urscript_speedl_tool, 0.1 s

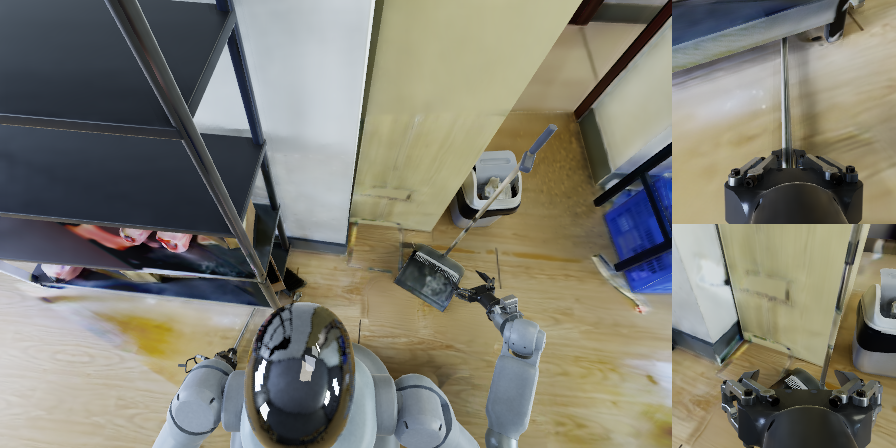R 458 1161 381, -24 58 78, 95 -1 30, 97. L -382 1546 185, 8 84 54, 92 14 -36, 13. Camera 1565, 2 90 44, 100 -2 0

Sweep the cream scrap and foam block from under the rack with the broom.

speedl(in_tool([0.000, 0.000, 0.000, 0.00, 0.00, 0.00]), a=5) # right
rq_move(0) # right
speedl(in_tool([0.009, -0.061, 0.020, 0.25, -0.10, -0.45]), a=5) # left
rq_move(255) # left
